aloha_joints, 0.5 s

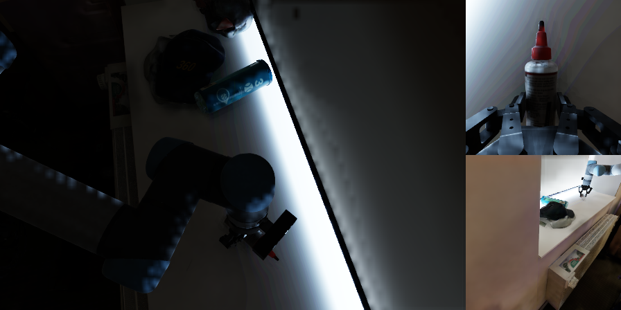R joints -206 -24 38 -105 -90 20, 846 -264 33, 2 -1 -100, -72 -69 -1, 37. Camera 807 -416 702, 3 45 -89, 100 -6 0
[-3.597, -0.418, 0.656, -1.830, -1.568, 0.352, 0.44]

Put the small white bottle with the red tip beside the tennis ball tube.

[-3.583, -0.489, 0.673, -1.777, -1.568, 0.365, 0.30]
